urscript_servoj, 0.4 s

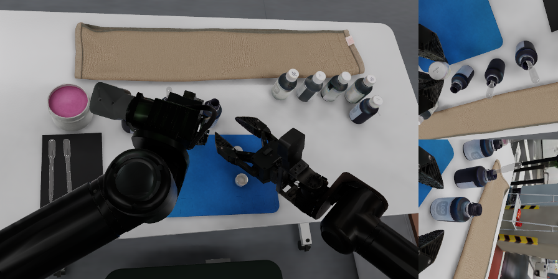R joints -11 -25 46 -85 -25 4 -4, 494 -7 65, 76 53 -38, 57 -82 0, 62. L joints -32 44 -54 -126 138 -42 69, 451 93 190, 41 -29 -87, 83 -27 48, 27. Camera 147 209 855, 36 -20 -91, -8 -98 18
servoj([-0.1972, -0.4283, 0.7982, -1.4917, -0.4282, 0.0659, -0.0783]) # right
rq_move(87) # right
servoj([-0.5577, 0.7733, -0.9436, -2.2032, 2.4105, -0.7301, 1.1961]) # left
rq_move(182) # left

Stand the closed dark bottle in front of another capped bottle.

servoj([-0.2953, -0.3059, 0.8089, -1.2833, -0.4024, 0.0187, -0.0359]) # right
rq_move(85) # right
rq_move(210) # left
